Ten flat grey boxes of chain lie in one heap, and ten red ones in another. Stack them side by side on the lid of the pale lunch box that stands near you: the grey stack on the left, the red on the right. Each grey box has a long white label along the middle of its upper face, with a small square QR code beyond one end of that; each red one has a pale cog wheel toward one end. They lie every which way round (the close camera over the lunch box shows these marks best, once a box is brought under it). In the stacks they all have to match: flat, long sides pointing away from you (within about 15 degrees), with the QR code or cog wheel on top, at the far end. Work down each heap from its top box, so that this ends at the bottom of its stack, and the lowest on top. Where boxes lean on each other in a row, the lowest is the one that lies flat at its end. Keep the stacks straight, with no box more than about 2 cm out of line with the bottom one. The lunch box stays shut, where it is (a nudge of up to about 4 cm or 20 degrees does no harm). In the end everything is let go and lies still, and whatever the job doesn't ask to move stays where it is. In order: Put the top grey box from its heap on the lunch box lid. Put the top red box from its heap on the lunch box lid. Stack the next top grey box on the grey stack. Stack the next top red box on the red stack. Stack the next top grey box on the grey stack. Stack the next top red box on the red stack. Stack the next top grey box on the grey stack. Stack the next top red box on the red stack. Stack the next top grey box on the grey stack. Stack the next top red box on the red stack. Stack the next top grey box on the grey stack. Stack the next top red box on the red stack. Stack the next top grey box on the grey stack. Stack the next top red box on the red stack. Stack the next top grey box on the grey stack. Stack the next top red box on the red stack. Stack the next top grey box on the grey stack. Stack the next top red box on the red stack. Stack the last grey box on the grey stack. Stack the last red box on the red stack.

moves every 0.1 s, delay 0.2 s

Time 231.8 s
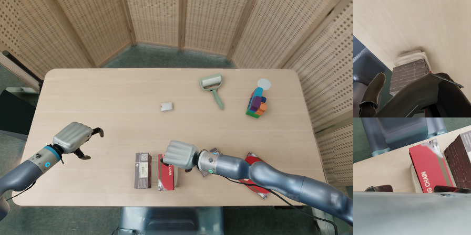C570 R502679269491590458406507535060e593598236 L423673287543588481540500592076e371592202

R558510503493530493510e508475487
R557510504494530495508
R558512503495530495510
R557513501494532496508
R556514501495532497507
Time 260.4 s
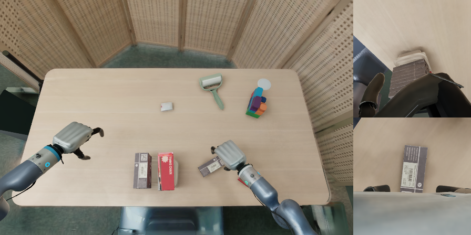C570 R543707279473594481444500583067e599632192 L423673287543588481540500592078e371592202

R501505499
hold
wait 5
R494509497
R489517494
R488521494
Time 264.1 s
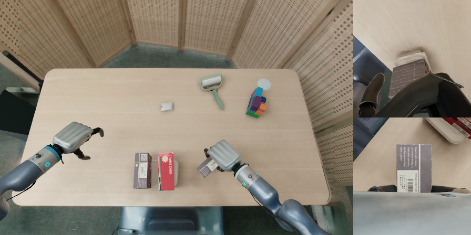C570 R533691275473593476433500574046e605619201 L423673287543588481540500592078e371592202

R447463496501476499490
R443469496502477499490
R438477495502476499490
R436483496501476500490
R434490496501477500490
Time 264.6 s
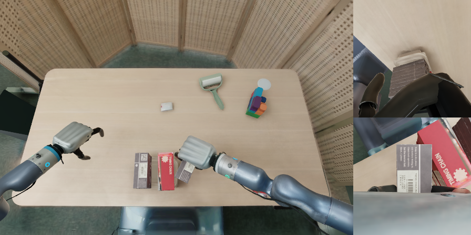C570 R507672272486594468409500541046e599598228 L423673287543588481540500592078e371592202

R432496494501477500490
R433506492501481500490
R436513492500485501490
R456522493500490500490e463529515
R475526495500494500490
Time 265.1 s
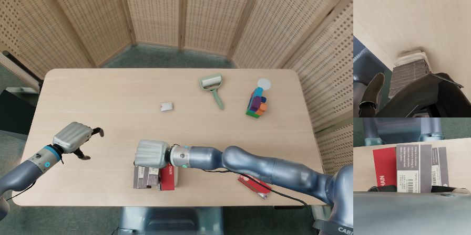C570 R475671269498594466400500506046e577597249 L423673287543588481540500592078e371592202

R490523499
R496517499
R499511500
R499507500
R499504501
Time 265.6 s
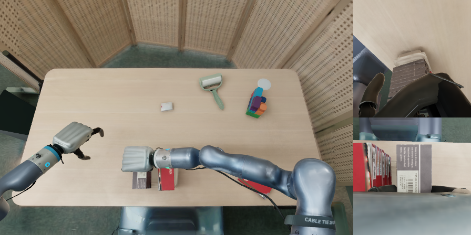C570 R466681267501594466400500497046e567608252 L423673287543588481540500592078e371592202

R500501502
R500501502
hold
hold
hold
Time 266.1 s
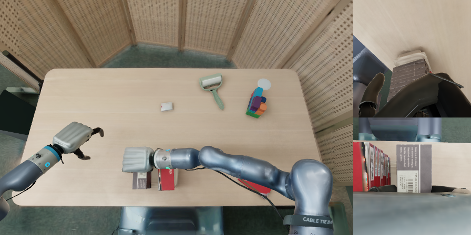C570 R466682267501594465400500498046e567609251 L423673287543588481540500592078e371592202

R500500501501501500521
R500500501500501500521
R501501500500500500510
hold
hold
hold
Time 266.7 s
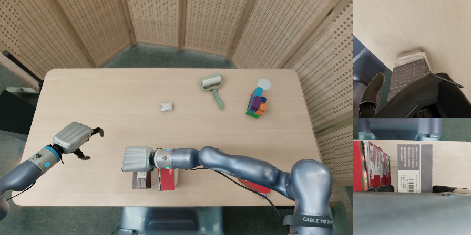C570 R466682267501594466400500498054e567609251 L423673287543588481540500592078e371592202

R499489499
R499478499
R512470505501501499500
R525468509501503499500
R542480510500507497500
R553493508499510496500
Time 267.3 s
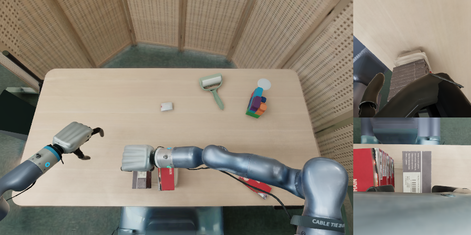C570 R468673267501594465400500499054e570602251 L423673287543588481540500592078e371592202

R559503506498516495507
R560507505497520494507
R562510504496524494509
R563511504495527495508
R564513500494528496509
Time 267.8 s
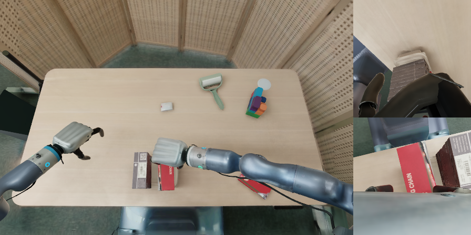C570 R495672271498592462403508524058e587590242 L423673287543588481540500592078e371592202

R565514498494529497508
R566516494494530499510
R567517492494530500508
R566518487496531502509
R566519484497532503508
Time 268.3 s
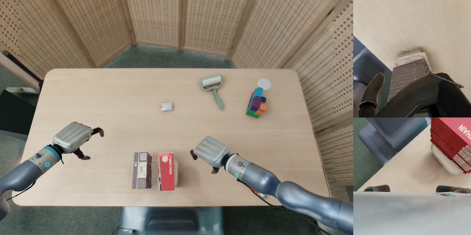C570 R526679271481588457428517567068e602587224 L423673287543588481540500592078e371592202

R564521479498533505507e516520433
R562522477501534505506e508523429
R557523475503534504505
R552523474504536505500
R548524476505537505500
